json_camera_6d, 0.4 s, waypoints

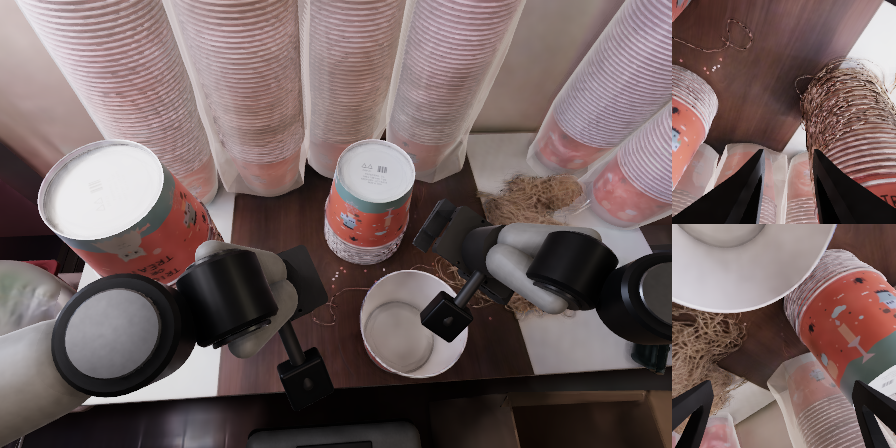R 159 39 506, -14 8 99, -82 -57 -7, 89. L -78 92 442, -15 27 95, -90 37 -25, 30. Camera 693, 4 -47 -88
{"right": {"position": [0.159, 0.039, 0.506], "rotation": [-0.554, 0.821, -0.140, -0.821, -0.566, -0.072], "gripper": 0.089}, "left": {"position": [-0.078, 0.092, 0.442], "rotation": [0.418, 0.890, -0.185, -0.896, 0.369, -0.247], "gripper": 0.030}}

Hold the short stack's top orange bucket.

{"right": {"position": [0.176, 0.169, 0.507], "rotation": [-0.476, 0.874, -0.102, -0.879, -0.473, 0.052], "gripper": 0.089}, "left": {"position": [-0.078, 0.092, 0.442], "rotation": [0.418, 0.889, -0.185, -0.896, 0.370, -0.246], "gripper": 0.029}}
